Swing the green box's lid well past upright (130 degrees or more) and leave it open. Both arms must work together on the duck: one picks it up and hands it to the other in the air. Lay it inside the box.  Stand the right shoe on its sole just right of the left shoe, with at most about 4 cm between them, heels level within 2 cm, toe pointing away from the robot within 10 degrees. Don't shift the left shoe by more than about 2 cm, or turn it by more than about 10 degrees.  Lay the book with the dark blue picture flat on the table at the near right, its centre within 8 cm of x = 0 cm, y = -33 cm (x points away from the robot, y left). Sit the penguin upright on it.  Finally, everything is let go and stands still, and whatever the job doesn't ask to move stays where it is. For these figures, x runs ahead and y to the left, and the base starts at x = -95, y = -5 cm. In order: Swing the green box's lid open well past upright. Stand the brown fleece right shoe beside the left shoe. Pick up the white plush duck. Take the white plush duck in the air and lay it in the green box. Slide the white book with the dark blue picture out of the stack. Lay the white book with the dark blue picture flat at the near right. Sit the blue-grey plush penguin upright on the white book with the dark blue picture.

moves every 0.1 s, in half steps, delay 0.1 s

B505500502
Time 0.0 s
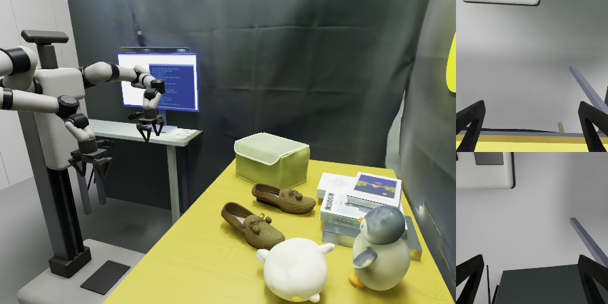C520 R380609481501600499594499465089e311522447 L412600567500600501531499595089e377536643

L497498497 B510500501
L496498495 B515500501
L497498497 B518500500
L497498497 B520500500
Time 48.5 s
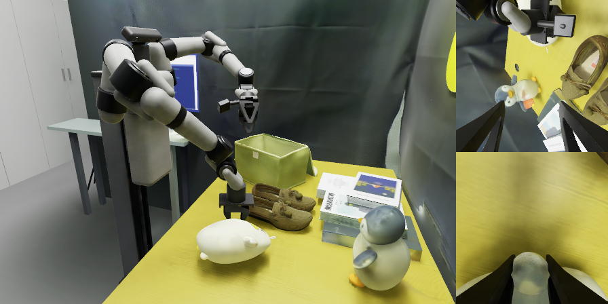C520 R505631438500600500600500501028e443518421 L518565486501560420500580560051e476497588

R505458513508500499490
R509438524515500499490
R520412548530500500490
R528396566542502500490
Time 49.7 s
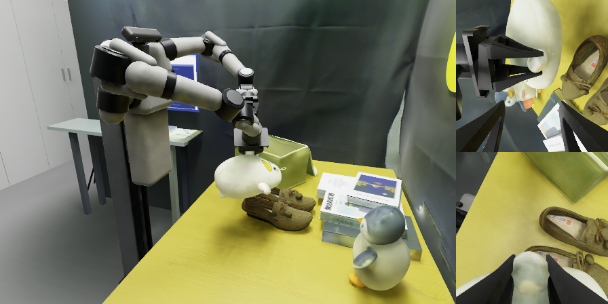C520 R517581471501577564600499500028e435510418 L518565486501560420500580560051e476497588

R503480520513500502490
R500494511507498502490
R498500507
R499500504
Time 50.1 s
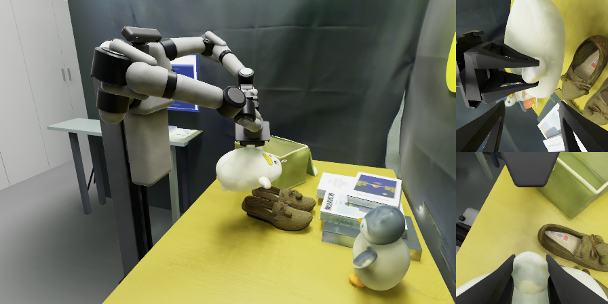C520 R518577474500572569600499501028e435510418 L518565486501560420500580560051e476497588

R501500504
R501500504
hold
hold
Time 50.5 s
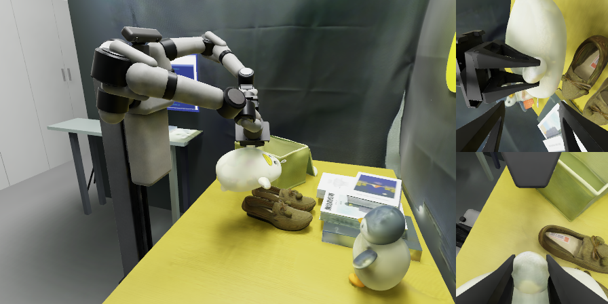C520 R518577475500571570600500501028e435511418 L518565486501560420500580560051e476497588

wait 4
L500508489500500500495
L501518478500500500495
L500536458
L498548441
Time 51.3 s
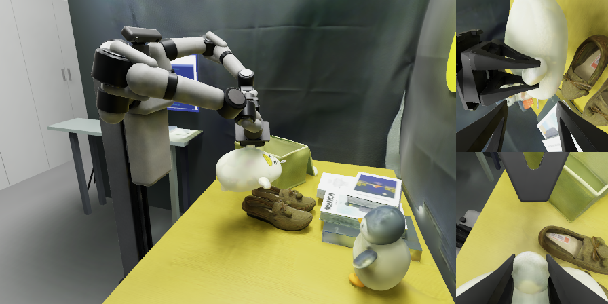C520 R518577475499571570600500501028e435511418 L518567484502561421499579561046e478498587

L496546442
L496534448
L501518468
L500506483
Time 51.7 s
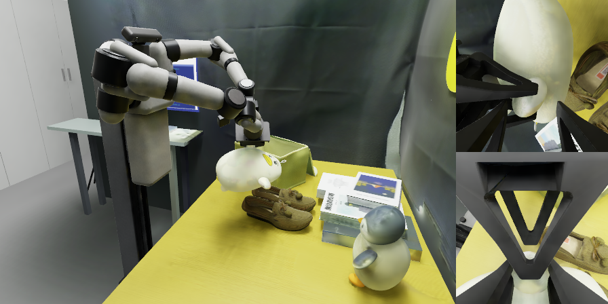C520 R518577475499571570600500501028e435511418 L517575474501561421499579561046e486502581

L504500492497500499460
L504498494497500499460
L503500497499500498467
L504500499499500498478
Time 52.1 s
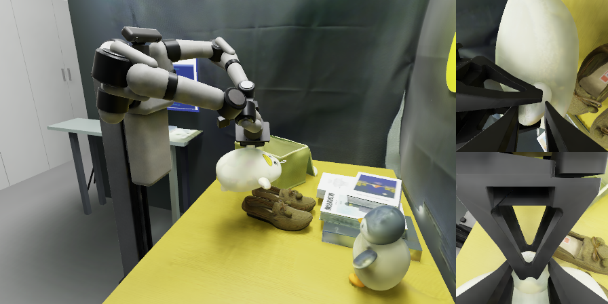C520 R518577475499571571600500501028e435511418 L517575473501560420499580560021e487503579

L504500499499500498480
L504500499499500498480
L504502499500500500480
hold
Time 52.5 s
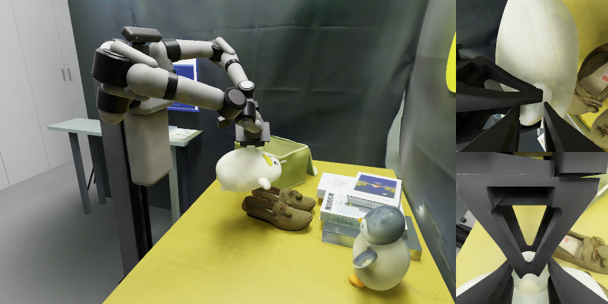C520 R518577475499571570600500501028e435511418 L517575473501560420500580560020e487503579

hold
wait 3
R499498503500500500528
R499498503500500500528
R499500503500500500524
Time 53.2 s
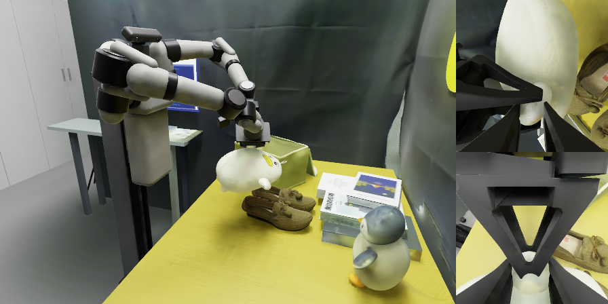C520 R518577475499571571600500501040e435511418 L518576473501560420499580560020e488503579

R501502497500502500506 L493494498
L495496498
L496498499
L496498499
R501498496 L496498499
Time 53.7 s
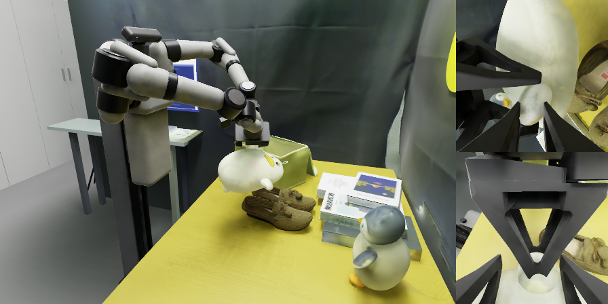C520 R518577475499571571600500501054e435511418 L519576473502560420499580560020e488503579

R501496496
R500478477
R500460458
R488446426499506498500 L505492513502492506490
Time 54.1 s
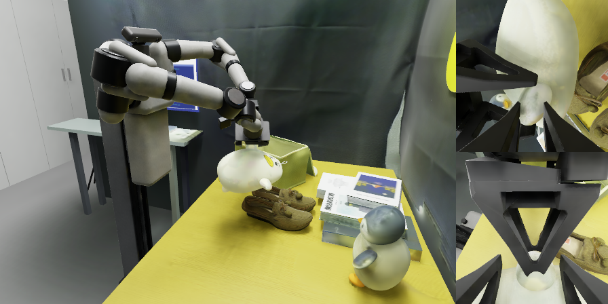C520 R517575474499570571600501501054e433510417 L518576473501560420499580560020e487503579

R478446404499514498500 L509484524507486512490
R443466372500528500500 L525464563515466531490
R421482356500538500500 L537450597523448545490
R408494346500544500500 L543436612524442549490
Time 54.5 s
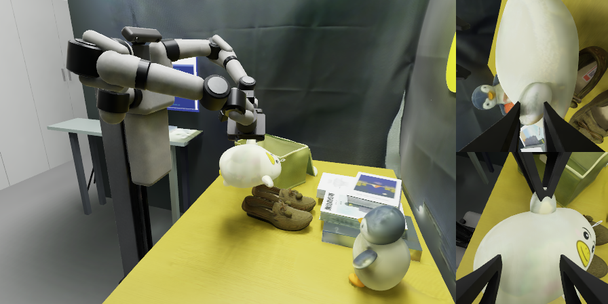C520 R511566454509570571599499488054e420505416 L520573480503567426476572565020e482500583

R409500348502546499500 L544438612524442549490
R412496357501546497500 L544440610524442549490
R410498358501546497500 L541436608524442549490e443486536
R408500357502544499500 L544440610522442549490e457492528
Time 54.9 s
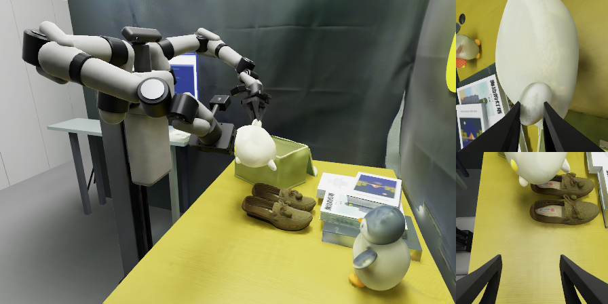C520 R494565425531569566591498459054e398501418 L526562502501581441429542557020e468494593

R407502355502544499500 L541452613516440551490
R402508357505544502500 L540486617507438555490
R402508357505544502500 L543502619498438554490
R424508396503534503500 L543516619489438553490
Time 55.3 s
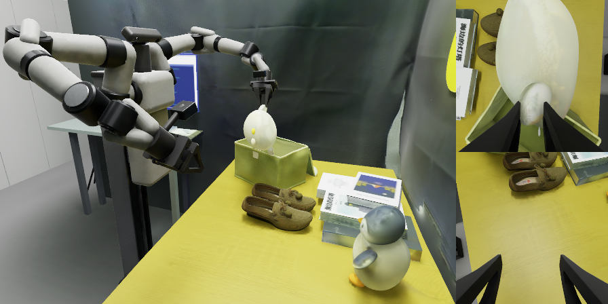C520 R477564396551567554574498433054e387499423 L534555524493585448403506524020e462493596

R448506434503520501500 L540532622487436553490
R479504476503506501500 L540538624486436554490
R489508493 L542534621486436554490
R495506504 L539542601492446548490
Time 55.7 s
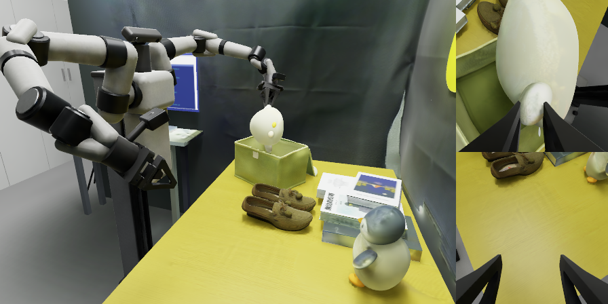C520 R469564383558567547564498423054e384499424 L542560548488576436407470481020e464496598

R495504504 L534554583499458543490
R495504504 L526582531515486531490e566536483
R497504503 L523604492528508520490e576542470
R499504503 L514616467531520516490
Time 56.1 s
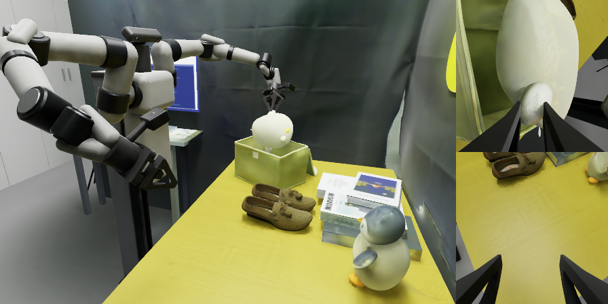C520 R469564384557567548565499424054e385499424 L549571564486577437423451458020e473501595

L512616468533520516490
L511596477528518513490
L508580476521516512490
L502566476517512513490
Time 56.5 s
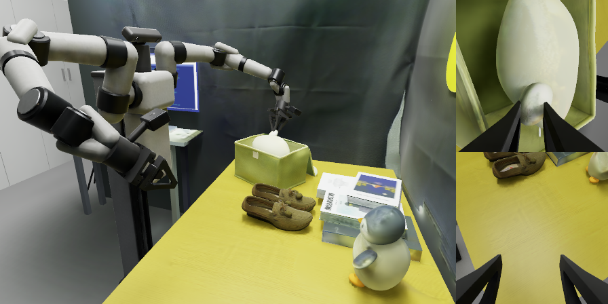C520 R469565384557567548565499424054e385499424 L552592558471586458422453459020e487509586

L500560477515510514490
L500546481510508511490
L497534486507506508490
L498514494
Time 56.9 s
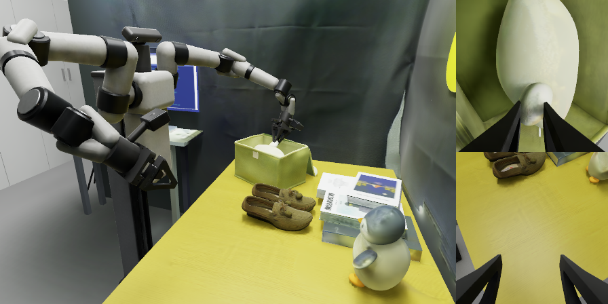C520 R469565384557567548565499424054e385499424 L552602555462587468422451460020e494515579

L500506500
hold
hold
R513506512500500500460 L501502502501498502526
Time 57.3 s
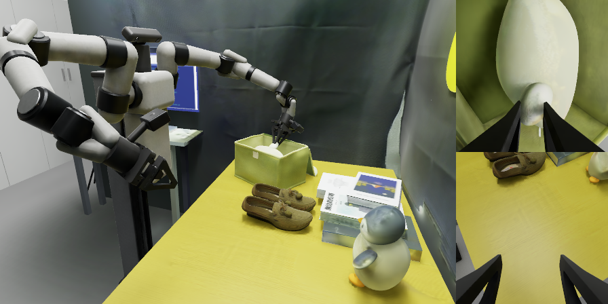C520 R469565384557567548565499424054e385499424 L552603554461587469422451460020e495516578

R528512524498502501460 L501502502501498502526
R562526548494502502460 L499502503500500500522
R582540568493500505480
R603542586493498505500 L504490505
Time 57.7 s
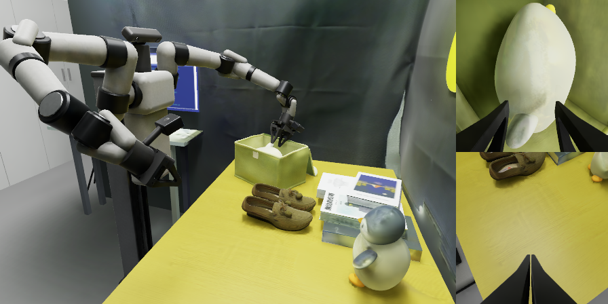C520 R476570391556569546563500423001e386500423 L553603554461587469423451459044e495516577

R609544590493500505500 L509480507
R608544589493500505500 L519446512
R603544586493498505500 L531418510499498496500
R603542584493498505500 L554408479493494479460
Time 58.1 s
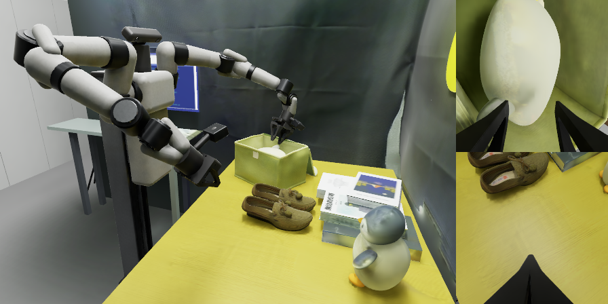C520 R496579408553573543563501422000e396503418 L553598557459586469424449459044e495515577

R603542586493500505500 L565416451489490468460
R606542587495500504500 L574442422484484457470
R605544590495498504500 L585462410482480451490
R605544590496500506500 L588492401481478447500
